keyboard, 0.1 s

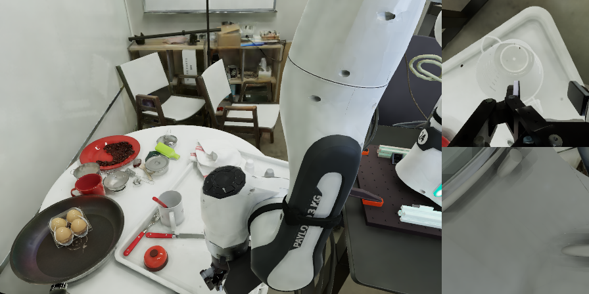R 21 624 311, 5 100 4, -83 6 -56, 56. Camera 731, 0 59 80, 100 0 0

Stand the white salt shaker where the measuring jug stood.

> d3 w14
